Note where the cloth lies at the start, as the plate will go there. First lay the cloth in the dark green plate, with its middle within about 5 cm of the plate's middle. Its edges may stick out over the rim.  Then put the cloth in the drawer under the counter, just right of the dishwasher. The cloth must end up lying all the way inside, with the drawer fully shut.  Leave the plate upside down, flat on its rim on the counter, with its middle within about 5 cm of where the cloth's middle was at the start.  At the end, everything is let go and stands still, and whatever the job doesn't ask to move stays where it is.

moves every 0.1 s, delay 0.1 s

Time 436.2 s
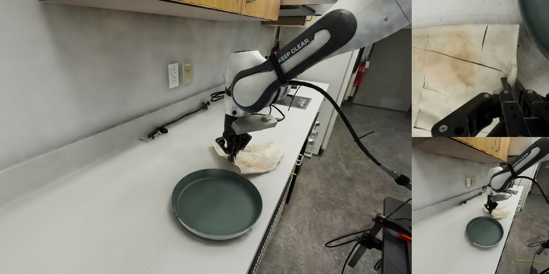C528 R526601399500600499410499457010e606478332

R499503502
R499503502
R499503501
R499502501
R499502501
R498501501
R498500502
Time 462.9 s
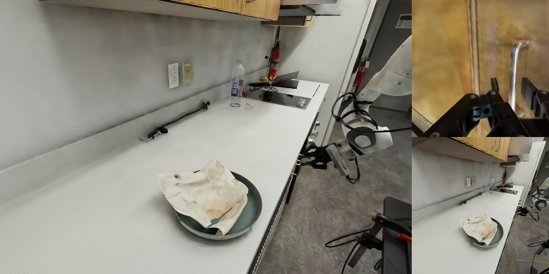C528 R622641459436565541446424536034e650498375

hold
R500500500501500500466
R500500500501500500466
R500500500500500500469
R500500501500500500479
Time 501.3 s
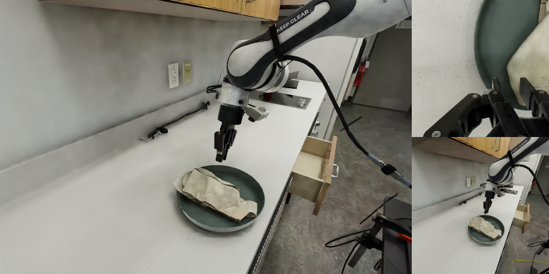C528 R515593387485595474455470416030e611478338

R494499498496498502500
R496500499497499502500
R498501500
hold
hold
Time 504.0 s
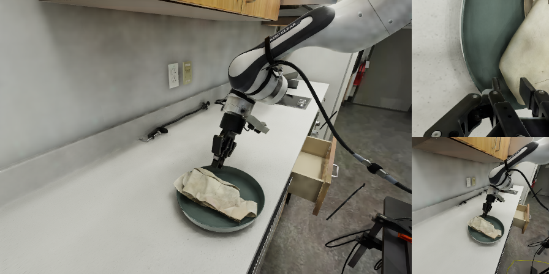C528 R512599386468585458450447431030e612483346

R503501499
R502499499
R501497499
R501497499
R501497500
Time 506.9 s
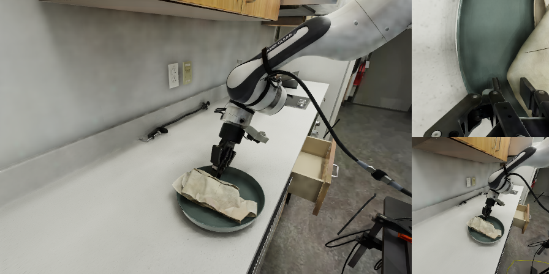C528 R511605382468584457449447432030e610485346

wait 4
R500500500500500500492
R500502499500500500492
R500502499500500500495
R500503500
R500502500
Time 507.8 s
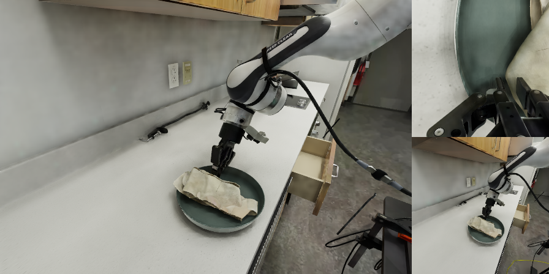C528 R511605381467584457449446433022e610485346

R500502500
R500502500
R500502500
R500502500
R500502500
R499507498500500499493
R498507498500500499493
R498507498500500499493
R498506499
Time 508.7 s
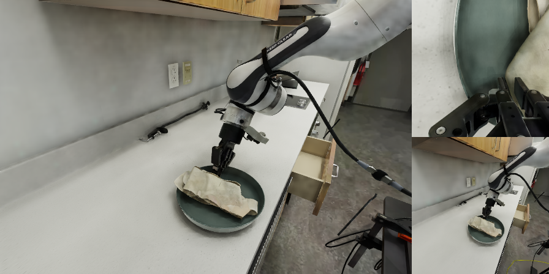C528 R511605381467584457450446433014e610485346

R499506500
R499506500
R499506500
R498506500
R498506500
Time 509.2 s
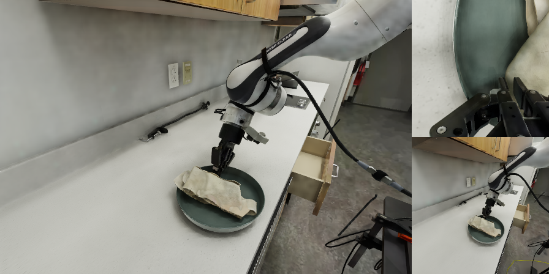C528 R511606381468584457450446432014e610485346

R498506500
R498505500
R498506500500500500485
R498506500500500500485
R499506500500500500488
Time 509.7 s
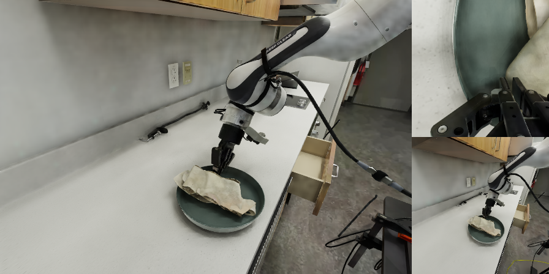C528 R511606381467584457449446433010e610485346

R499506501500500500491
R499506500500500500491
R499506500500500500491
R499506500
R499506500
R499506500
R499506500
R500504501
R500504501
R500504501
R500503501
R500503501
R500503501
R500500500
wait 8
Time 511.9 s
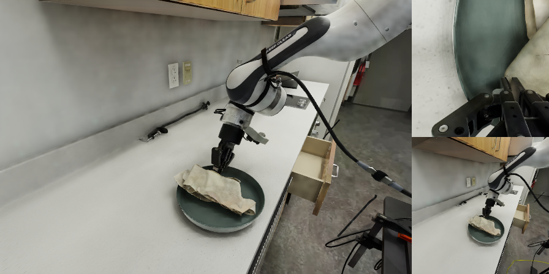C528 R511606381467584457449446433009e610485346

hold
hold
hold
hold
hold
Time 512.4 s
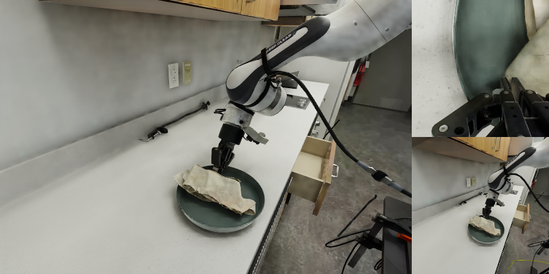C528 R511606381467584457449446433009e610484345

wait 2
R501489499506500495491
R502477498513500490491
R504466497518500486491
R505456495522501483491
R507449495522502483491
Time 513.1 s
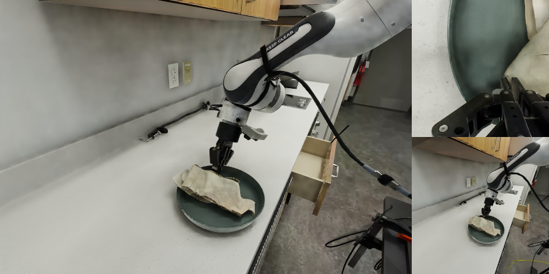C528 R510600380480594471446465424009e609480338

R510447497522502484491
R513446498520503485491
R517446499517504486491
R520442498513505488491
R521439499511506490491
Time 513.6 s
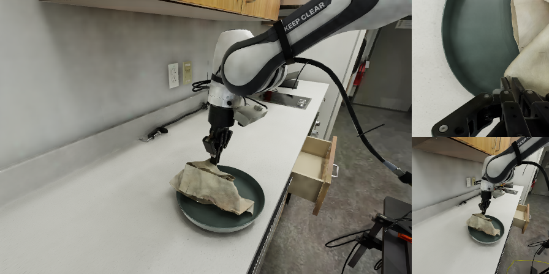C528 R511584378495600494442492419009e611472326

R523434499507507493491
R523431498505507495491
R525430499503508496491
R527431500502509497491
R532437503501510497491
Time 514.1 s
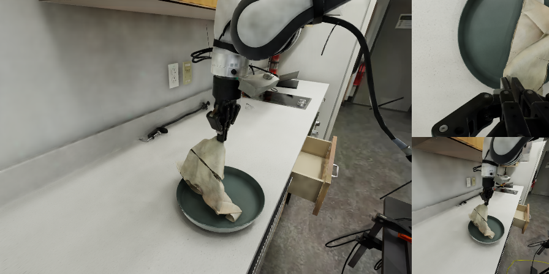C528 R515564377498600499437498422009e617465321

R535443506501512497491
R541453511501514497491
R546461513501515497491
R539473510501512498491
R542480511501512498491
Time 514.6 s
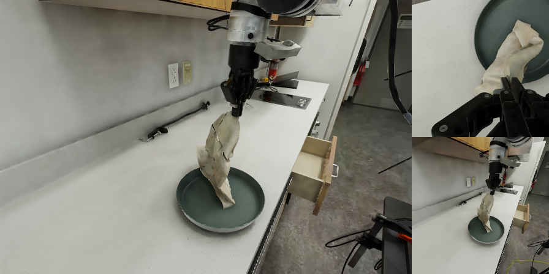C528 R525549382498600499428498431009e626460319

R546484513501514498491
R544486513501514498491
R548488516501515498491
R549489517501515498491
R549490518501515499491
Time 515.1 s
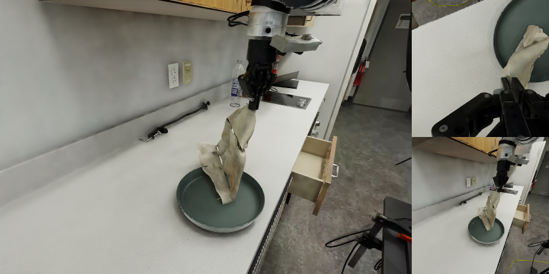C528 R540548389500600499417499444009e634456318

R550491519501516499491
R551491520501517500491
R548491519502516500491
R548491520502516500491
R548491520503516500491
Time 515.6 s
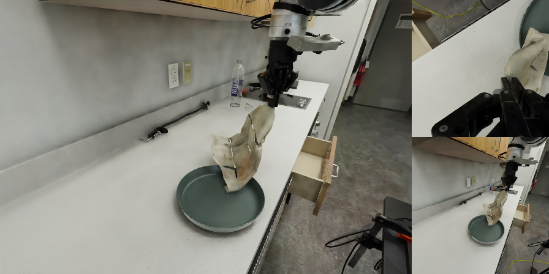C528 R556548397500600498409499459009e640454318

R546492520503516500491
R546492520503516500491
R546492521503517500491
R545492520502516501491
R546492521502516501491
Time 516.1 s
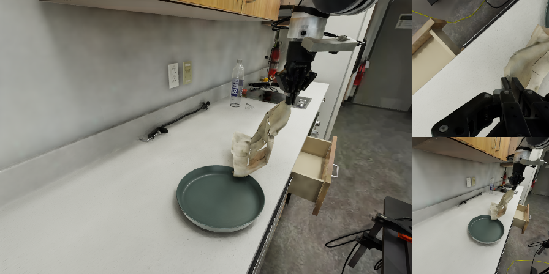C528 R572549405500600498403500476009e646453317

R546492521502517500491
R544492521503516500491
R544492521503516500491
R545492521503517500491
R544492520503516500491
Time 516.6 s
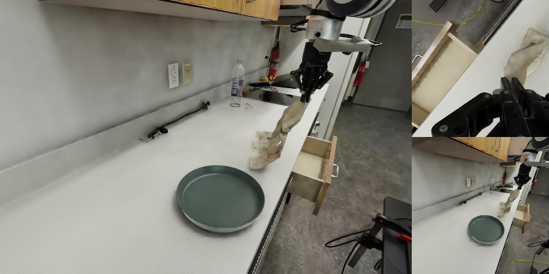C528 R585549413500600498400500492009e650452317

R545492521502516500491
R546492521502517500491
R544492521502516500491
R544492521502516500491
R544492522502517500491
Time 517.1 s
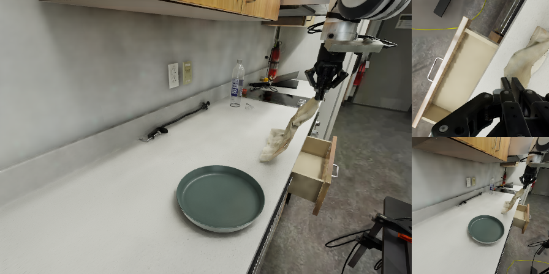C528 R601549421500600498400500510009e653452318

R542493521502516499491
R543493522502516499491
R543494524502517499491
R542494525502517499491
R542495527502516499491
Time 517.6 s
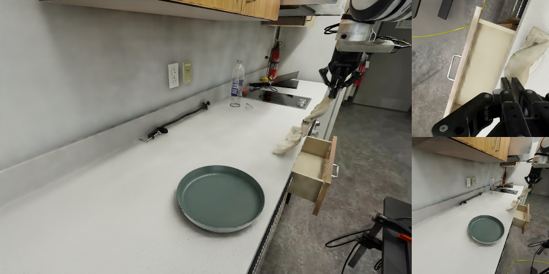C528 R617550428499600498404500527009e654452319

R542495529502516499491
R536494527502515499491
R535496529501514500491
R532497530501513500491
R524497526501510500491
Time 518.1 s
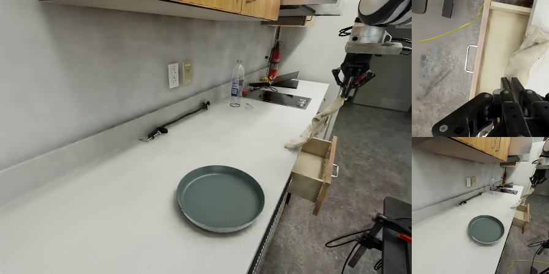C528 R632551436500600499409500541009e654453322

R522498526501508500491
R519498524501506500491
R518498523501505500491
R514496519501503500491
R512496518
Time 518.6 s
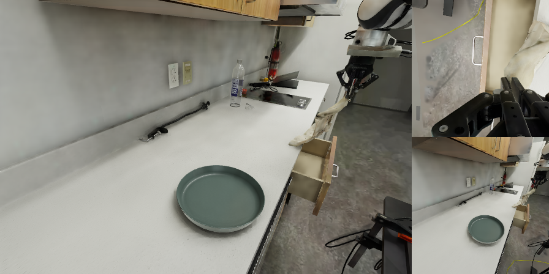C528 R640554442501600499412501548009e652455327

R511495517501502501491
R510495517
R511494516
R510494515
R509494515501502501491
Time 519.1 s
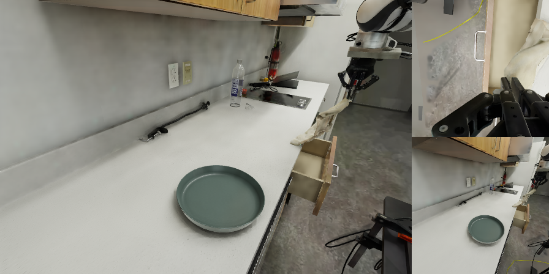C528 R643555444501600499413501549009e651455329

R509494515
R508494514
R506493512
R503492510
R502492509
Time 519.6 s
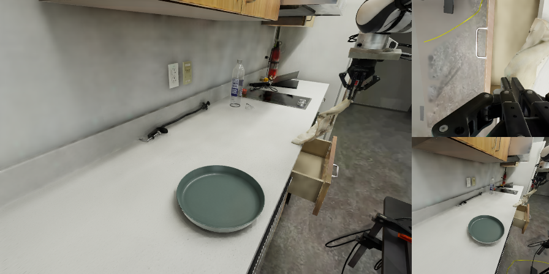C528 R645556446501600499414501551009e650456331

R501491509
R501491508
R502493507
R502495504
R501498501
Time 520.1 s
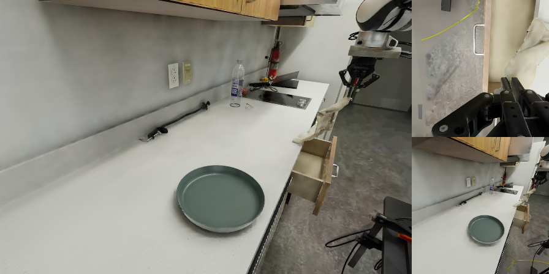C528 R645553448500600501414499551009e650456331

hold
R499500497
R499500496
R499500497
R499499498
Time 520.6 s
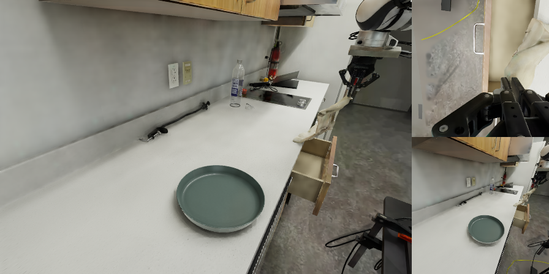C528 R645554448500600500414500551009e650457332

hold
hold
hold
hold
R500493497500494500491
R501487494500488500491
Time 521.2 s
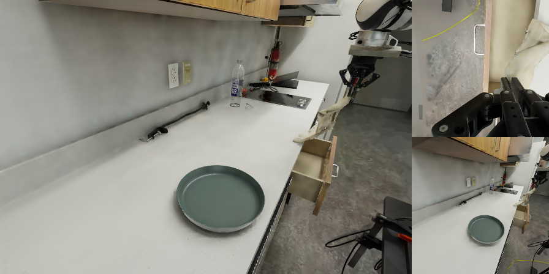C528 R645553448500600500413500548009e650456331

R502481492500483500491
R503476489501481500491
R505474488501480499491
R506473487501480499491
R505480489501485498491
